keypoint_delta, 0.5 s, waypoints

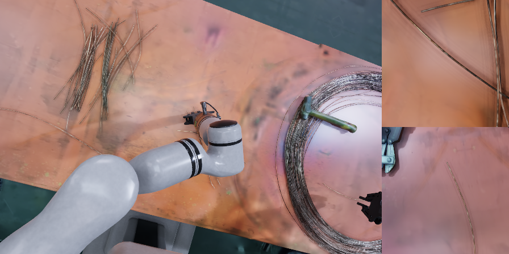R 626 626 -210, 13 99 0, -37 5 -93, 13. L 122 696 57, 1 97 22, -98 6 -18, 12. Camera 709, 15 99 3, 99 -15 0

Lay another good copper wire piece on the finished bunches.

R500500500501500504498500496 L500504501512500502488501497
